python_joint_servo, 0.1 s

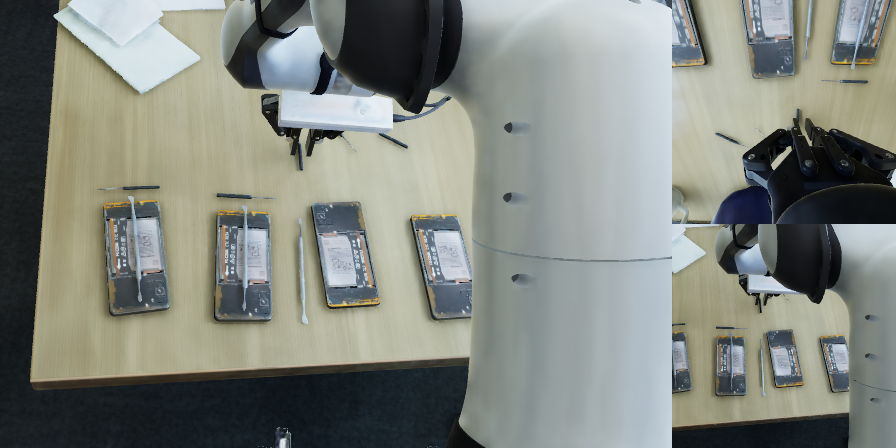R joints 8 49 -4 -103 8 151 -3, 632 41 30, -1 1 -100, 0 100 1, 18. Camera -32 211 850, 53 -21 -82, -9 -98 19
arm.servo_j([0.142, 0.855, -0.075, -1.802, 0.144, 2.638, -0.052])
arm.gripper.move(0.018)

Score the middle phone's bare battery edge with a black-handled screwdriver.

arm.servo_j([0.147, 0.851, -0.080, -1.813, 0.135, 2.654, -0.060])
